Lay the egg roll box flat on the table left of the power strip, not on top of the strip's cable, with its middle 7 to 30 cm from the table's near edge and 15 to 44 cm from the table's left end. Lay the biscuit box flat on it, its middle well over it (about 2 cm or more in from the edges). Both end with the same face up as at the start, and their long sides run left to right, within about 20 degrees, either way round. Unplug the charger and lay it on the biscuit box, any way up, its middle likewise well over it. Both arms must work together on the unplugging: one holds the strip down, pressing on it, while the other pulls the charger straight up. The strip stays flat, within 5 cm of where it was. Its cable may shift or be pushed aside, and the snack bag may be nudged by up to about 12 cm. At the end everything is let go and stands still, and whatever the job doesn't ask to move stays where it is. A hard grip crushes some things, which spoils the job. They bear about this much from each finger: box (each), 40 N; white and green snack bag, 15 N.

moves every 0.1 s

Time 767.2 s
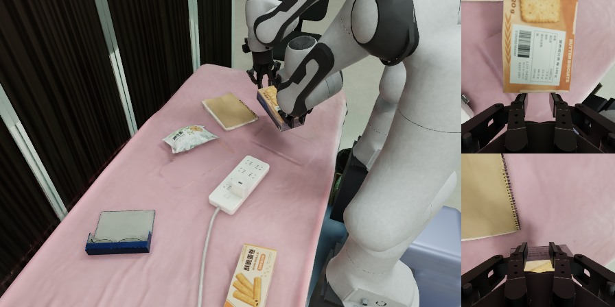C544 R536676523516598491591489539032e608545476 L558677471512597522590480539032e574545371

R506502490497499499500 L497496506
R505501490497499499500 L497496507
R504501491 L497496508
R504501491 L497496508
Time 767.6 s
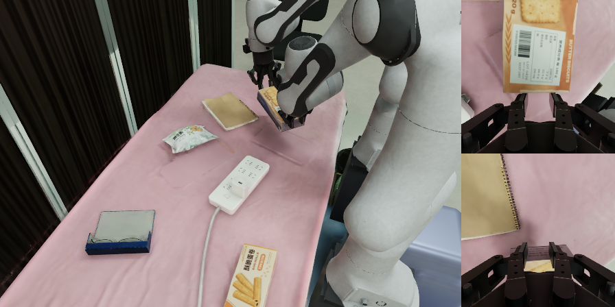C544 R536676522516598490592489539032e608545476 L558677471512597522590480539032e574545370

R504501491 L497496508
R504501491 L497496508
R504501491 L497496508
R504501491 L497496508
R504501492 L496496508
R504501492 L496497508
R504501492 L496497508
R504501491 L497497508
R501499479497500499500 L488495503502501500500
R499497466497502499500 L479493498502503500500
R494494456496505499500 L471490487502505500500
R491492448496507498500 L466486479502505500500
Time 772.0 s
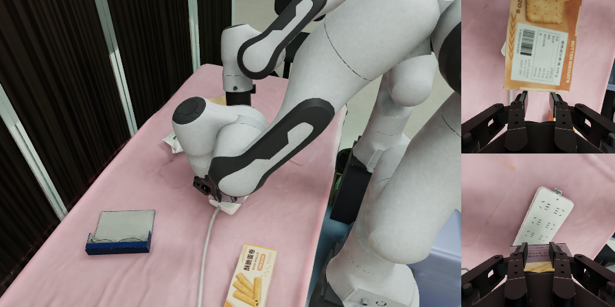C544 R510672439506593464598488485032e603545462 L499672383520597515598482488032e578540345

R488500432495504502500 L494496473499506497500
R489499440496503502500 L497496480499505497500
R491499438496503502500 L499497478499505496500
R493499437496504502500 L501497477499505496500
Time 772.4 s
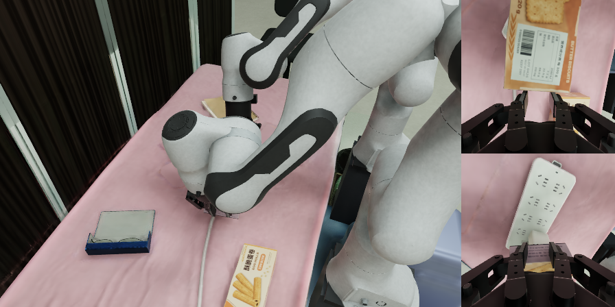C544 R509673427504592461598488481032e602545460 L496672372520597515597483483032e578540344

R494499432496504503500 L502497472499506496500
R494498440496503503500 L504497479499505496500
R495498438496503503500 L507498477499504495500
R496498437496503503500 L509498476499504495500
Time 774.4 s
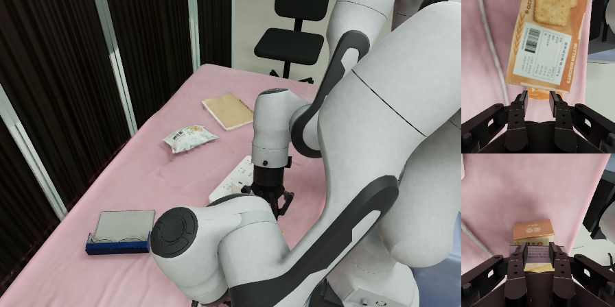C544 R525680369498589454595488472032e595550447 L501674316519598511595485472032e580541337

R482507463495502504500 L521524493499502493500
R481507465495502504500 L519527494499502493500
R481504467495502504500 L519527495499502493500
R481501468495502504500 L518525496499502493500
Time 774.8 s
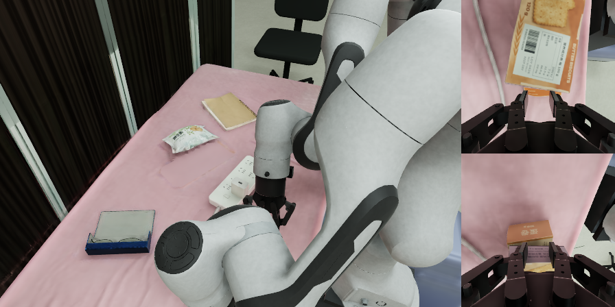C544 R526685365498588453595487471032e590552445 L502678313518598511595485472032e577541336

R480497470495502505500 L518522497499502493500
R480493473495501505500 L517518500499501493500
R479490476496501505500 L517515502500501493500
R479488477496500505500 L516513504500501493500
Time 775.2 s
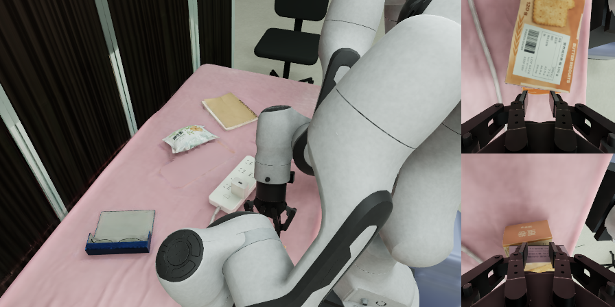C544 R527688363498588453594486470032e588554444 L502680311519598510595485471032e575541336

R478487479496500505500 L514511502500501493500
R477487481496500505500 L512511500500501493500
R477487482496500505500 L510511498500501493500
R479488483496500505500 L510511499500501493500
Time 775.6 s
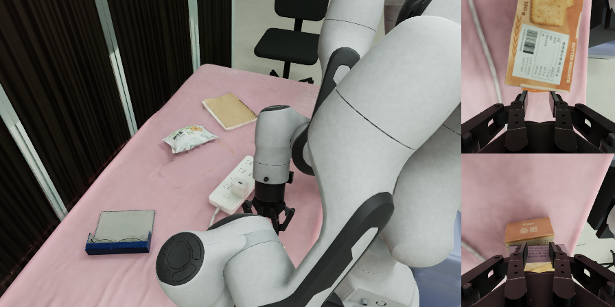C544 R525687362497588452594487469032e588554444 L502680310518598510595485471032e575541336

R481490485497500504500 L510511502500501493500
R483492486497500504500 L510511503500501493500
R485492487497500504500 L511511504500501493500
R485492487497500504500 L511510505500500493500
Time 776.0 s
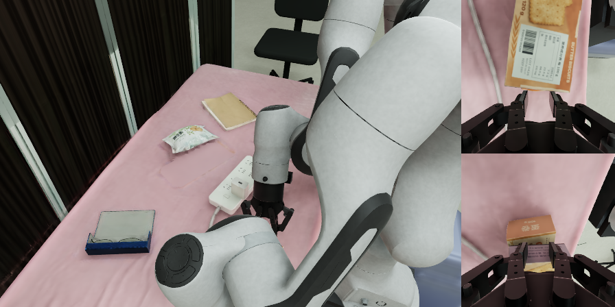C544 R524686362496588452594487469032e587554444 L502680309519598510594485471032e574541336

R485492487497500504500 L511510505500500493500
R487493487497499503500 L510509505500500493500
R489493487497499502500 L509507506500501494500
R490493487497499502500 L509506506500501494500
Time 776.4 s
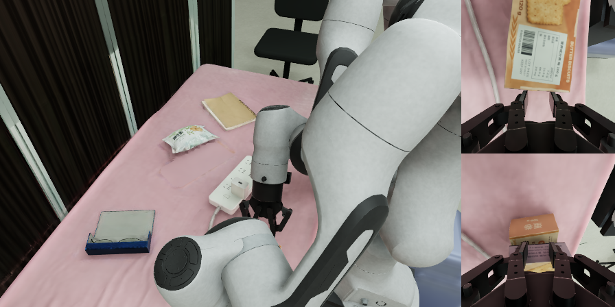C544 R523686362495587452594488469032e587555444 L503681309520597510594484471032e572541336

R490493488497499502500 L509506507500501494500
R491493488497499502500 L509505507500500494500
R491493488498499502500 L509505507500500494500
R491493488498499502500 L509505507500500494500
R491493488498499502500 L509505507500500494500
R491493488498499502500 L509505507500500494500
R491493488498499502500 L509505507500500494500
R491493488498499502500 L509505507501500494500
R491493488498499502500 L509505507501500494500
R491493488498499502500 L509505508501500494500
R491493488498499502500 L509505508501501494500
R492494488498499502500 L509505508501501494500
R492494488498499502500 L509505508501500494500
R492494488498499502500 L509505508501500494500
R492494489498499502500 L509505508501500495500
R492494488498499502500 L509505508501500495500
R492494489498499502500 L509505508501500495500
R493500488498499502500 L510511509501500495500
R493507487498499502500 L512518510501500495500
R494513488498499502500 L512525510501500495500
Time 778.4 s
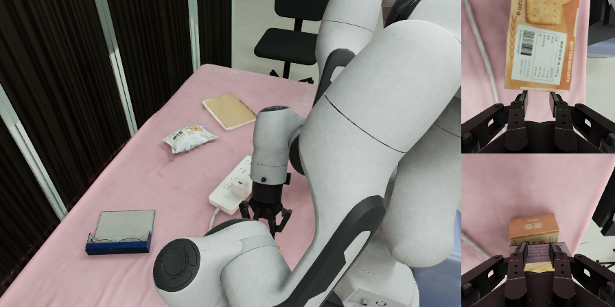C544 R523687362495587451594488469032e586555444 L503683309521597510594483471032e571542336

R495518489498499502500 L513529509501500495500
R498512499498499502500 L509524500501500495500
R500504508497499502500 L505516491501500495500
R502498518 L501508483501500496500
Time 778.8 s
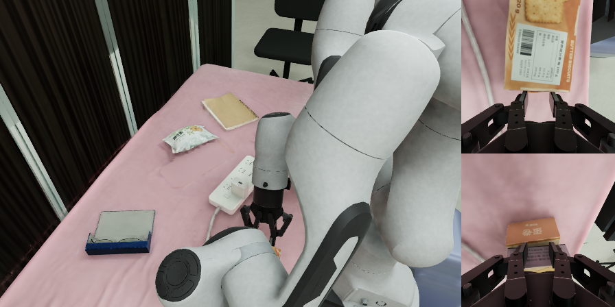C544 R524690361494586450595489470032e583557445 L504688307522597510594482470032e566542336

R504496528 L497503475501500496500
R504484529 L497488477500500496500
R504473527 L498475481500500496500
R506460523 L500463486500500496500
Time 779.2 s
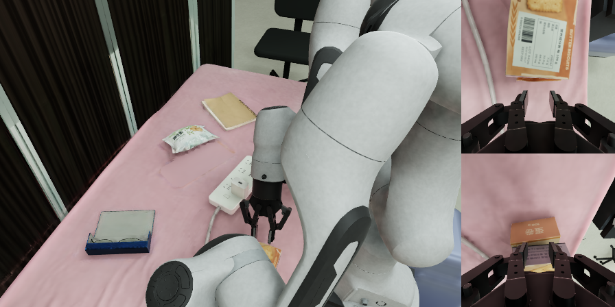C544 R523687364495585447595488471032e584556449 L502685303522597511594482471032e565543336

R507451521503500501500 L502455489499501497500
R508461521504501501500 L505463491
R509475522504502501500 L508474492
R509490522505502500500 L510487493498499497500
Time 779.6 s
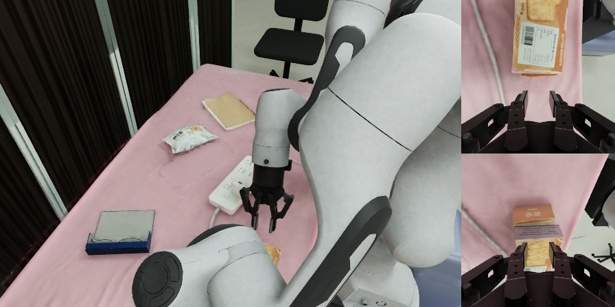C544 R523675364493584447595490472032e594550449 L500675302521597512593483469032e571542335

R509501521504502499500 L511495494498498496500
R507504519504502498500 L511499494497499496500
R505504518503501499500 L511499494497499496500
R503502516503501499500 L508499495498499497500
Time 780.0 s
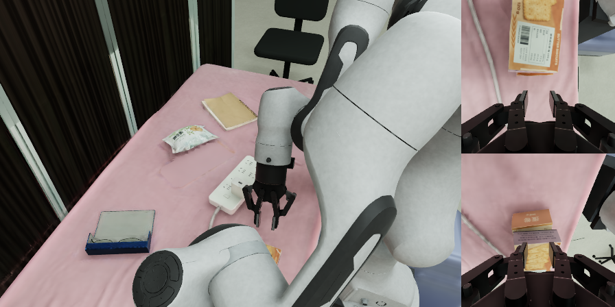C544 R525676367494585448595489470032e596549449 L501675301524597511593481469032e572541335

R502499512 L506499497
R501497507 L503499499
R501497502
R500498500 L499498501
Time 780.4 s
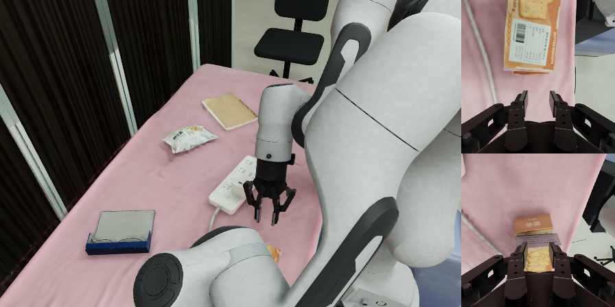C544 R525676369494586450595489469032e598548449 L503675300525596510593479470032e573541335

L499498502
R500501498 L499498502
R500502498 L499499502
R500502498
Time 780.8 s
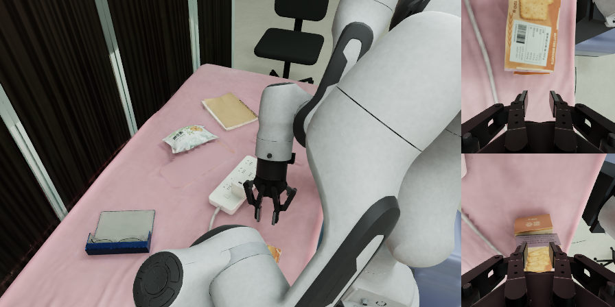C544 R525675370494586450595489470032e598548449 L502674301524596510593480470032e573541335

R500502498
R499502498
R499502498
R499502498
R499502498
R498501507500501500500 L501500511501500499500
R496500516501502500500 L500499523503501499500
R493499533502504500500 L500497545506503499500
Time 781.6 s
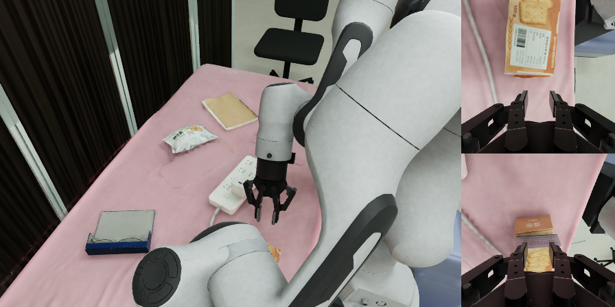C544 R525676371494587450595489469032e599547450 L503674303526596511593478469032e574541335

R489496550504506501500 L499495564509503500500
R488493561505507501500 L498493578512503500500
R489489567505506501500 L498492583513503501500
R491487567506505502500 L499492583514503501500
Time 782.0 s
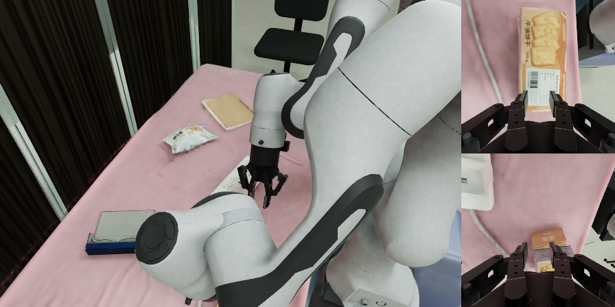C544 R520676386491588454592489461032e602546452 L502673324528594519591480463032e577541337

R493487567506505502500 L499492581514503501500
R494487566506505503500 L499492580513503500500
R494488565506505502500 L499492579513503500500
R494489564506504502500 L498493580513503500540
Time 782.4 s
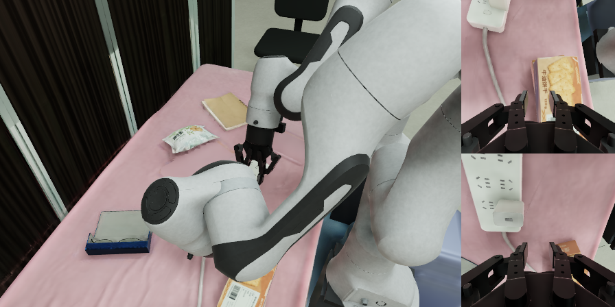C544 R517674404487591460589492454032e608544453 L502671348530591529589485456032e579541338

R493489564506504502500 L498493580513503500540
R493491560506505502500 L499496579513504500540
R494494556505505502500 L500498578513504500540
R497504540505504501500 L502508576513504500530
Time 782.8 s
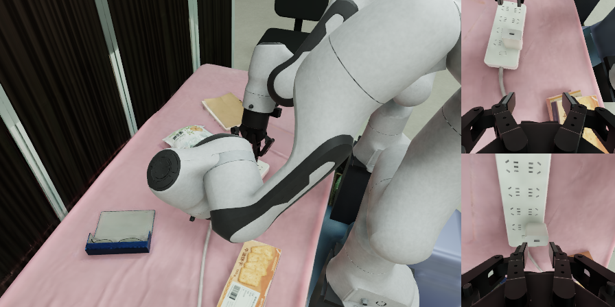C544 R514674421484592465586496449032e611543455 L503668371532587538587489452073e577541340

R500513526504504501500 L504519574513504500518
R501521513504503501500 L505531571513505500507
R500528506503504501500 L504540568512505500500
R499530502503503501500 L503541560510505500500
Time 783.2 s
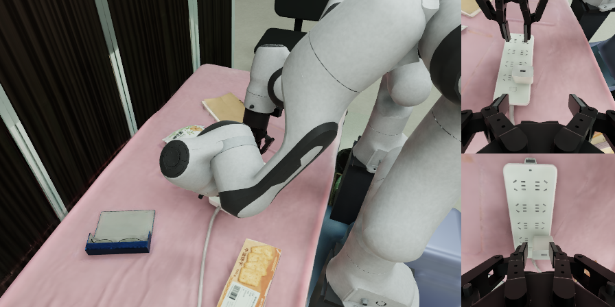C544 R515679426483594469584498446032e609543456 L507672394535580548585495447085e572541345

R497530499502503501500 L500540553508504500500
R496525498502502501500 L495532542507503501500
R496519498 L490526534506502502500
R495511498 L487518522504501502500
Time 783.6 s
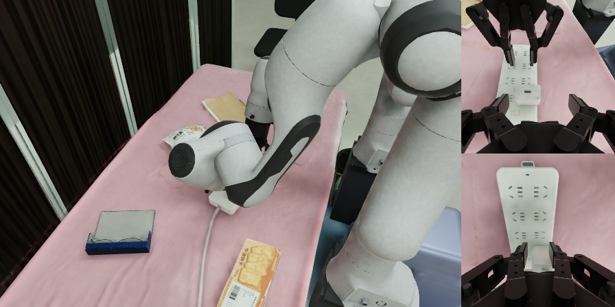C544 R515686426483594471583498445032e602545458 L510679405538577551583496444085e564543352

R494504499 L486514513503500503500
R494500499 L486511508502500503500
R493499499 L487509506503500503500
R493499499 L488509506502499503500
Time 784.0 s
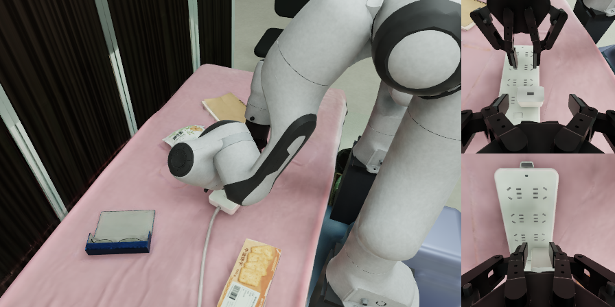C544 R515687426483594472583498445032e601546458 L510680407538577552582497443085e562543353

R493499499 L488509506502499502500
R494499498 L490510505
R496500498 L493508503
R497500498 L495506501
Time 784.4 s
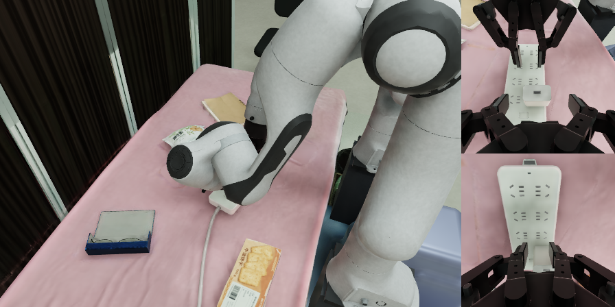C544 R514686426481594472583500445032e601546458 L507682408537577553583499444085e560544355

R498501499 L497502500
R498501500
L500497499
L502496499
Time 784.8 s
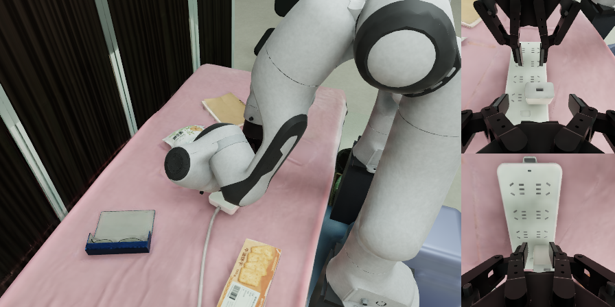C544 R514687426481594472583500444032e600546458 L506683408537577553583499444085e558545356

L502496500
L503496500
L503496500
L503496500
L503496500
L503497500
L503497499
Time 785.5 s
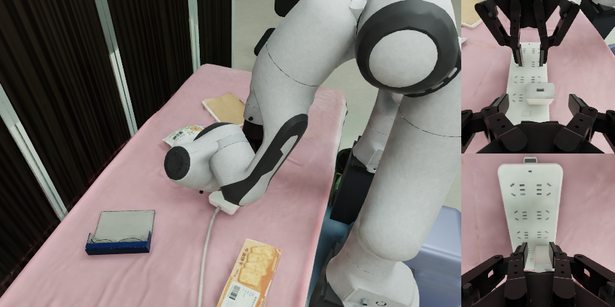C544 R514687426481594472583500444032e600546458 L506682408536577553583500444085e559544356

L504498499
L504499499
L503500499
L502500499
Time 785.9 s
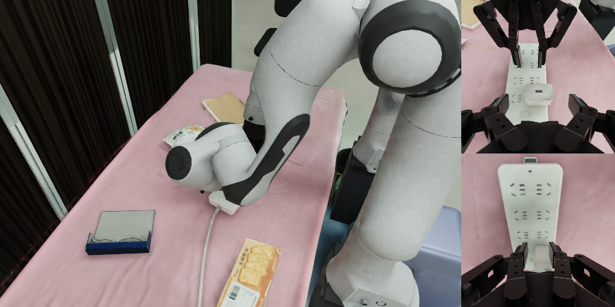C544 R514687426481594472583500444032e600546458 L507682408536577553583500444085e560544355

hold
hold
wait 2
R497509495 L503514504
R495517492 L505525507
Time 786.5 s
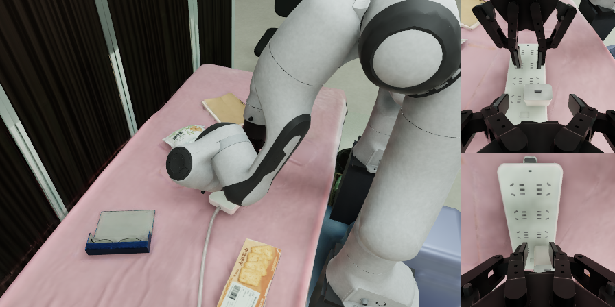C544 R514687426481594472583500444032e599547458 L507682408536576554583499444085e559544355

R494520491 L505528508
R493525490 L505535508
R492527491 L503537507
R491524493 L501535507
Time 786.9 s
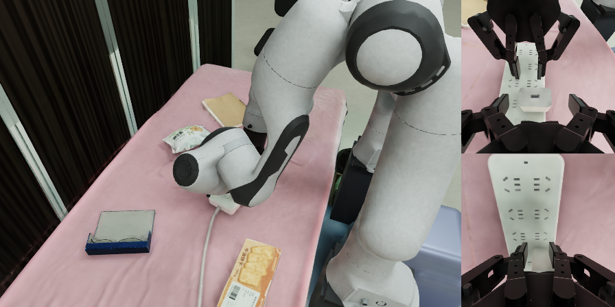C544 R513692423481594472583500444032e594549459 L510688410537575555584499445085e556545358

R492518495 L499528505
R494511497 L496520504
R495506499 L493514503
R496502500 L491511503
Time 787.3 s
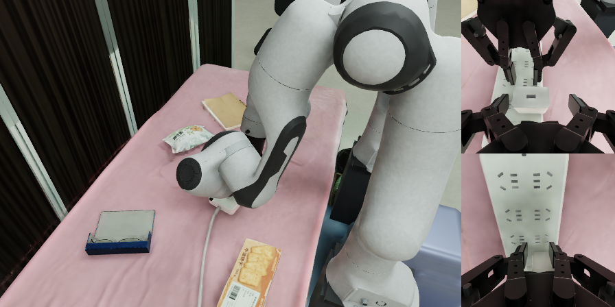C544 R512695422482594471583499444032e589551459 L512691411537576554583498445085e554547360

R497501500 L491511504499501503460
R498502500 L491511504499501503460
R498502500 L493510504499501502460
R499502500 L496509503500501500460
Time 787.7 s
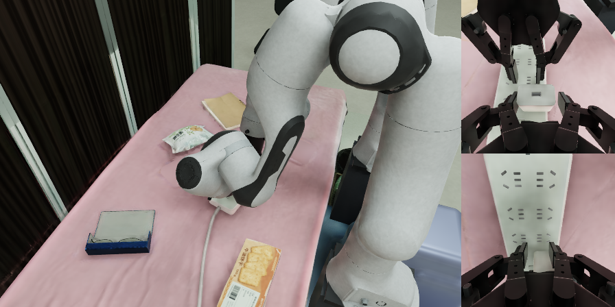C544 R511695422481594472583500445032e589551460 L510692411536577553583500445052e553547361

R500502500 L498507502500501500460
L500506499500501500460
L500505499500501500460
L500505499500501500460
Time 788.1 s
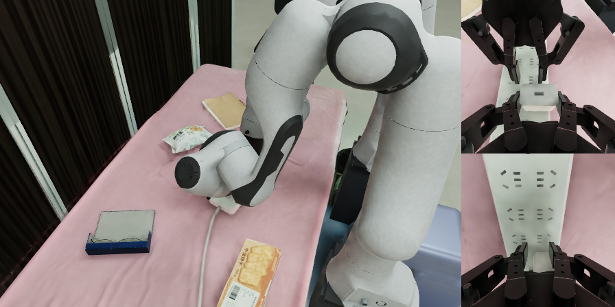C544 R511696422481594472583500444032e588552460 L509692412536577554583500444048e553548361

L500505499
L500505499
L500505499
L500505499
R500502500 L500505499
R500505500 L500505499
R500507500 L500505499
R500509500 L500505499
R502510500 L500505499
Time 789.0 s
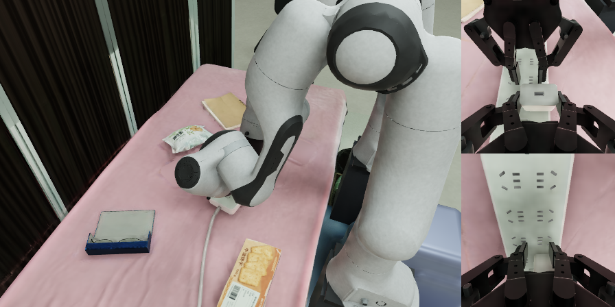C544 R511697423481594472583500444032e587552460 L509692412536577554583500444048e553548361

R503510500 L500505499
R503508500 L500505499
R504510500 L500505499
R505512500 L500505499
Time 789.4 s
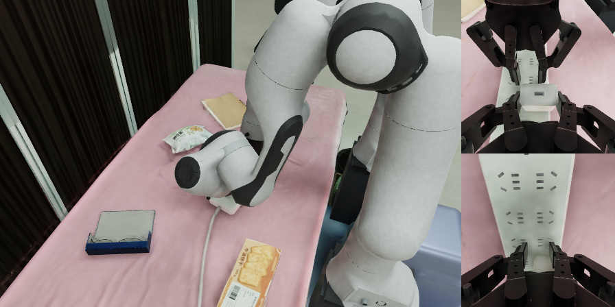C544 R511698423481594472582500443032e587553460 L509692412536577554583500444048e553548361

R506513501 L500505499
R506513501 L500505499
R506513501 L500505499
R506513501 L500505499
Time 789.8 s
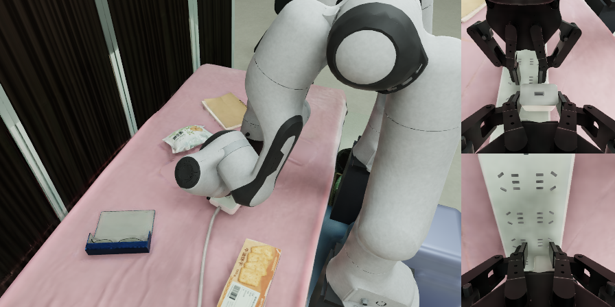C544 R511698423480594472582500443032e586553461 L509692412536577554583500444048e553548361

R506513501 L500505499
R506513501 L500505499
R506513501 L500505499
R506513501 L500505499
R506513501 L500505499
R506513501 L500505499
R506513501 L500505499
R506513501 L500505499
R506513501 L500505499
R506513501 L500505499
R506513501 L500499499
R506513501 L500492500
R506513501 L500488500
R506513501 L500484500
R506513500 L500480499
R506513500 L500476499
R507513501 L500470499
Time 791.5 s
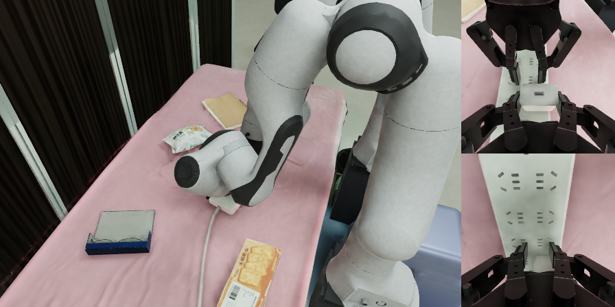C544 R511698423480594473582501443032e586553461 L509692412536577553582500443048e553547361

R507513501 L501464500
R507513501 L501457500
R507513502 L502451500
R508514502 L502453501
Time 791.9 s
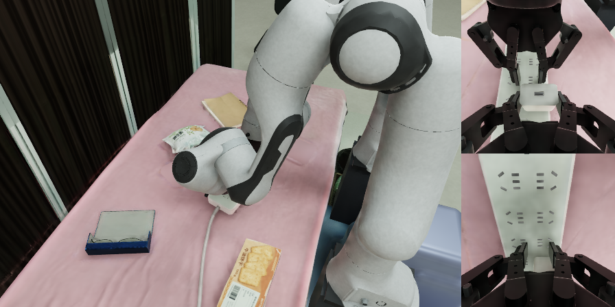C544 R511697422479594472583502444032e586553461 L508691411536578551582499443048e554547361

R509515503 L503454502
R510516504499500497500 L504457502503499499490
R510515504 L505461501503499499490
R509513505 L506471496
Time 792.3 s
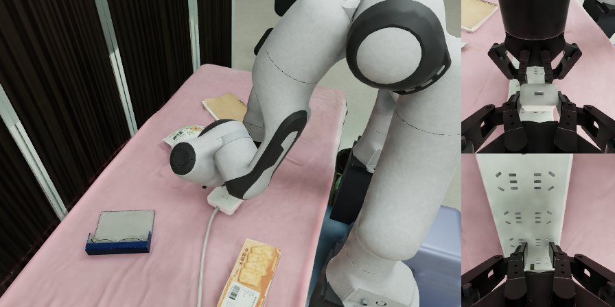C544 R511698422479594472582502444032e586553461 L507684414535577553582502443048e558545358

R509513505 L509481492
R509513505 L508487491
R509513504 L506491493
R509513504 L503493497
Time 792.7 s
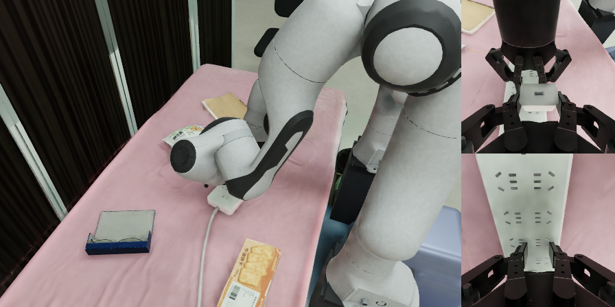C544 R511698422479594472582502443032e586553461 L509681412537577553582499443048e561544355

R509513504 L501495499
R509513504 L499498500
R509513505
R509513505 L498501501
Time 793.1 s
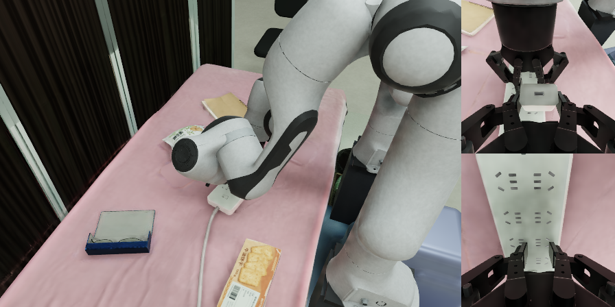C544 R511698422479594472582502443032e586553461 L510679411536577553583500444048e563543354

R509513505 L499502501
R509513504 L499502501
R509513505 L499502501
R509513505 L499502501
R509513505 L499502501
R509513504 L499502501
R509513504 L499502501
R505499503 L499496491493497501490
R501484501 L499490480487495502490
R501481500 L498488480487494503490
R505469507 L499483480488493505490
